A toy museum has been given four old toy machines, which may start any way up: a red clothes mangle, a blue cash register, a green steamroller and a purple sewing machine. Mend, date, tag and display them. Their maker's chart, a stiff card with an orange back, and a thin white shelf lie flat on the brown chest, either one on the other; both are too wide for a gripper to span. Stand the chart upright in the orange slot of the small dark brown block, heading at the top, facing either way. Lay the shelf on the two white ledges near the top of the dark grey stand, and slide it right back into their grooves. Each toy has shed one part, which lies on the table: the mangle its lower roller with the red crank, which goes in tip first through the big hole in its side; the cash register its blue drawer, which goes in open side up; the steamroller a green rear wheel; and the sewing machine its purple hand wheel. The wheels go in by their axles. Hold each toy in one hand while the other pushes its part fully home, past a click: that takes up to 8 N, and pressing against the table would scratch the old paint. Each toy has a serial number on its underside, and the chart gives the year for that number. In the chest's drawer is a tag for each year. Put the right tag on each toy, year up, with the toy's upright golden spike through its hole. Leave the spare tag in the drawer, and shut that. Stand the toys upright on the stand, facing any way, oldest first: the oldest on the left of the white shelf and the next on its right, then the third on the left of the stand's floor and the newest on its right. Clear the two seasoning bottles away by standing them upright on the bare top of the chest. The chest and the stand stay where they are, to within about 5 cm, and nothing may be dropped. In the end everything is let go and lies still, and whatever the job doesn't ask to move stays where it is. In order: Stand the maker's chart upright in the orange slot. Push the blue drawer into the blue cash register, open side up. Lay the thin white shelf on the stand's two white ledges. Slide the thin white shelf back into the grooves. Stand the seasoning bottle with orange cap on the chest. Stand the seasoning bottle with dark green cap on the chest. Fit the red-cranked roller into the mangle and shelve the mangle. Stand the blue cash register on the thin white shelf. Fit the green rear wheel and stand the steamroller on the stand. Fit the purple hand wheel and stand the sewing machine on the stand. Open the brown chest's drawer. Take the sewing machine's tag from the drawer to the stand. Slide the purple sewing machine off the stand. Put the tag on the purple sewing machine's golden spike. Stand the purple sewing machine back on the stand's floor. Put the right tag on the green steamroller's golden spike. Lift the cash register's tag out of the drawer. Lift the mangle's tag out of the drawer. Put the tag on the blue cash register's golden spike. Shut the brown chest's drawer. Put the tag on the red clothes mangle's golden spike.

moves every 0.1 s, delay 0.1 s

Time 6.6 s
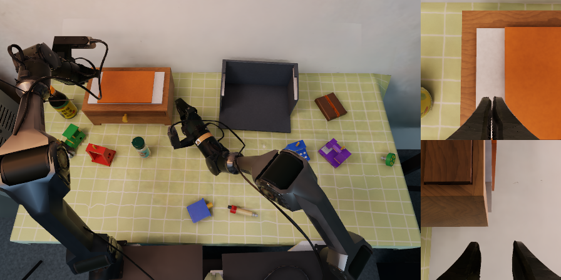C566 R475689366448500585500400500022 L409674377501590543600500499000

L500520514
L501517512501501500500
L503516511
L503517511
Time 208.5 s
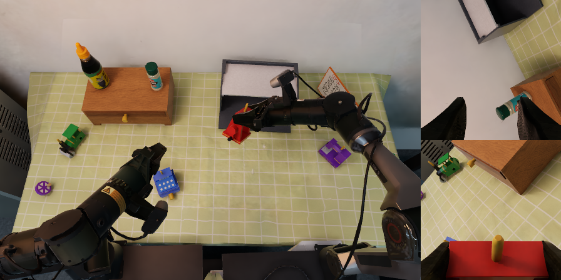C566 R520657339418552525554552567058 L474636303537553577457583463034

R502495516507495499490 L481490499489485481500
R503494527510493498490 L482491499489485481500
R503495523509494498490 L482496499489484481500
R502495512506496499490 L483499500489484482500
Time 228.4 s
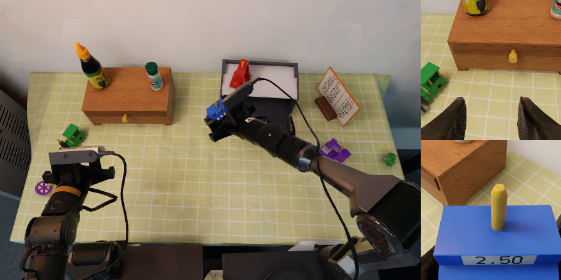C566 R506673348447560560576502565064 L429657312491556582600505507034

R538484502499497505490
R537484500499496504490
R536485499499494503490
R536486500499493502490
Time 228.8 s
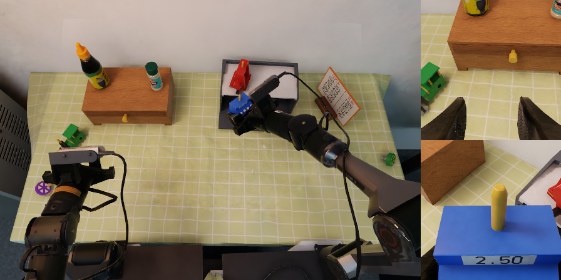C566 R520671350445560559576506565064 L429657312491556582600505507034

R528487511500492502490
R520488521501492501490
R511488532503491502490
R508491536503491502490
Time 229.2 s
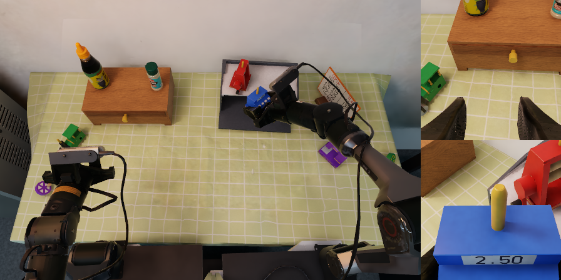C566 R531670356442560555572507569064 L429657312491556582600505507034

R508494536504491502490
R509495536504491501490
R512497535505491501490
R514497534505491502490
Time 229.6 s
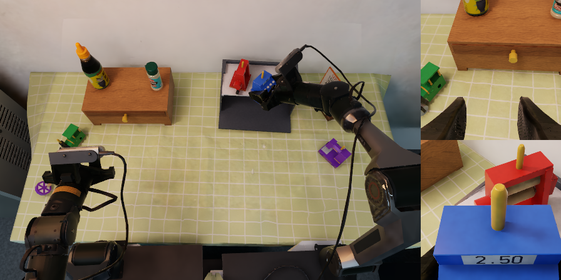C566 R535671369437558552567505574064 L429657312491556582600505507034

R517499532505492502490
R517499528505492502490
R512497518504494502490
R510497513503494502490
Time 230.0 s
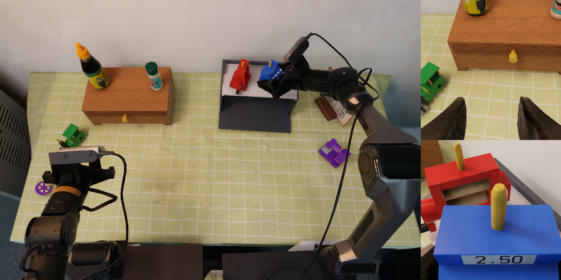C566 R542674380434555551562502578064 L429657312491556582600505507034

R508496511503494502490
R508496511503494502490
R507496509503495502490
R504494504502496502490
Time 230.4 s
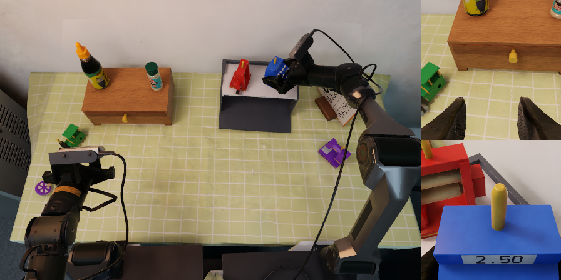C566 R546677385432554550559500581064 L429657312491556582600505507034

R501495501502497502490
R499496499501497502490
R498497499501498502490
R498497499501498502490
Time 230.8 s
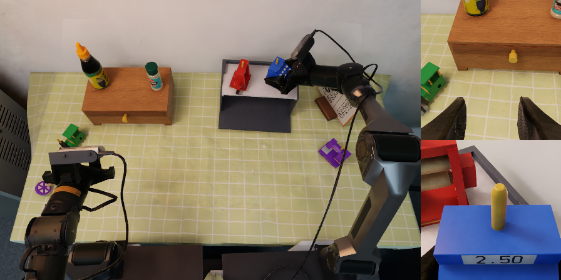C566 R547679386431554549557499582064 L429657312491556582600505507034

R498497500501498503490
R498497500501499503490
R498495499501499503490
R498492498501499503490
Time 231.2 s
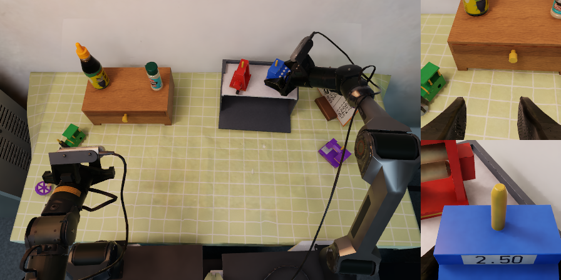C566 R548681386431554548557498582064 L429657312491556582600505507034

R498491498
R498491499
R498491499
R498491498
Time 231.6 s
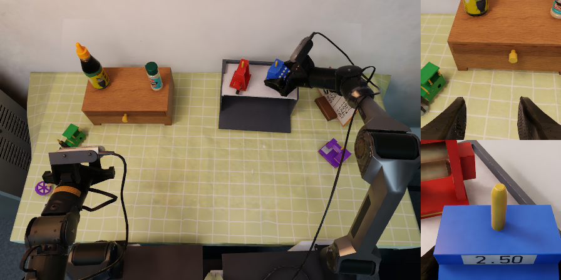C566 R547681386431554549556498583064 L429657312491556582600505507034

R498491498
R498492498
R498494499
R499494500
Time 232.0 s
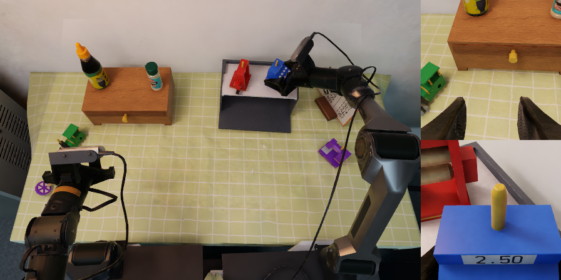C566 R547681386430552548556499583064 L429657312491556582600505507034

R499495500
R499496500
R500497501
hold
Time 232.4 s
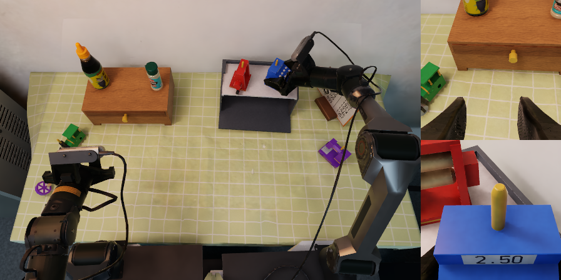C566 R547680386429552548556499583064 L429657312491556582600505507034

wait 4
R500504500
R500507500499500500490
R500509501
R500511501498500500490
R500513501
R500514501
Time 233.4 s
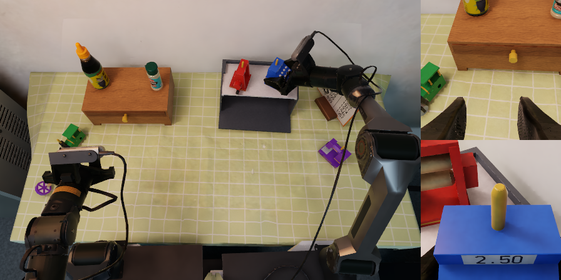C566 R547680386429552548556500583064 L429657312491556582600505507034

R500512500
R500509500
R500508500
R500508500
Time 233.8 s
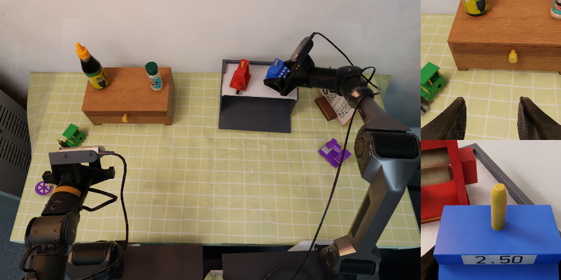C566 R547681386429552548556500583064 L429657312491556582600505507034

R500509500499500500522
R500509500499500500522
R500507500499500500518
R500508499
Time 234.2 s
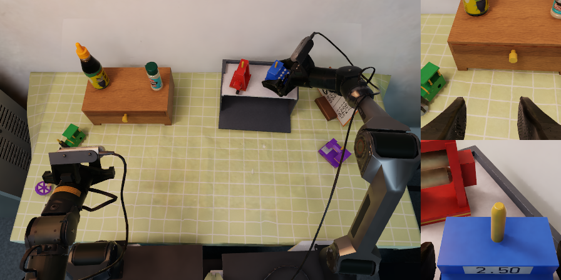C566 R547681387429551549556500583083 L429657312491556582600505507034

R501508498
R501507498
R501505499
R500504499
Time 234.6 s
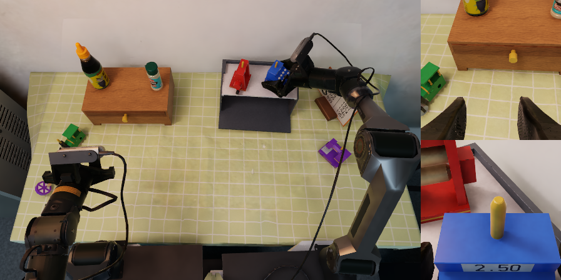C566 R547682387429551548556500583085 L429657312491556582600505507034

R500503499
R501502499
hold
hold
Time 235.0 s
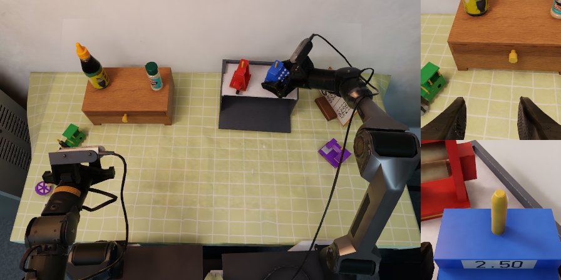C566 R547683386429551548556501583085 L429657312491556582600505507034

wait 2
R509494494 L487496503502496503524
R518488489 L475492506503491506523
R524479484500499499500 L464487509505487509512
R525471483501498498500 L461484510506486510500
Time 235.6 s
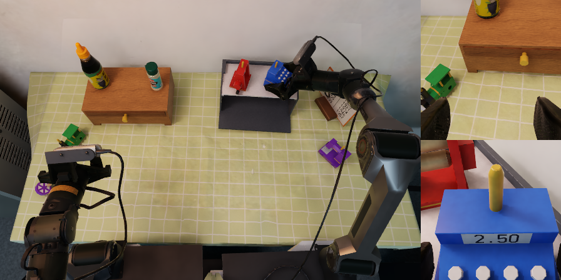C566 R550683384429553547557502582085 L425656312485555582599509512056

R524468482500498497484 L459481511507486512500
R523468481498498495484 L459479511508487513500
R524469480496498493491 L461477511508488514500
R526469481496498492500 L462476512508490514500
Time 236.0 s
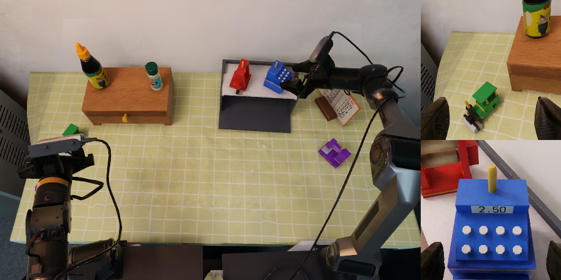C566 R559674379431556545555500583070 L412651316465546582594521528057

R529470482496500490500 L464476515507493515500
R532472483496502489500 L465477518506496517500
R535479484495503488500 L466482521503499517500
R538485485495504488500 L466486522501502518500
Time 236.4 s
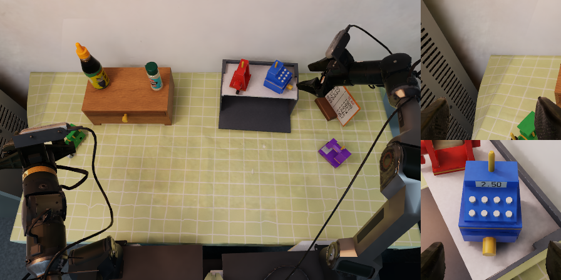C566 R569667373438566542555499584069 L400644321452533581586534537057

R539495487496505489500 L465493522499505517500
R539502489497505490500 L465498521497506516500
R538507490498504491500 L469509520494510512500
R538510490498504492500 L473517520493512508500
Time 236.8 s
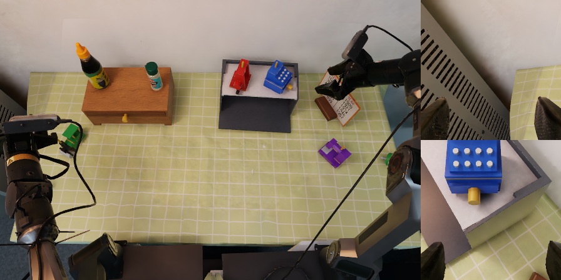C566 R581667369448575541559497581069 L388643328449525582579551533057

R537512488497503492500 L481527519492514502500
R537513488497503492500 L487534518491515498500
R536514487497503492500 L491535516493515495500
R536515486497503492500 L493537515493515494500
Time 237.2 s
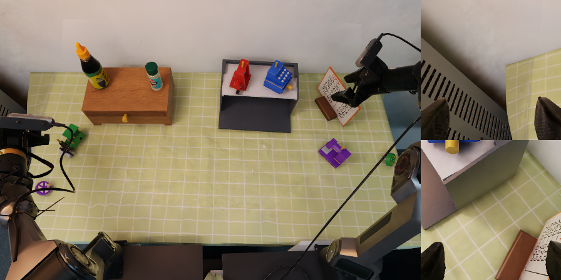C566 R594672365457581539562495578069 L381653335462533586581557514057

R536516485497502492500 L496539512494514492500
R537515485497502492500 L497539510494514491500
R536515484496502492500 L499540506495514489500
R536516483496503493500 L500540503496515488500
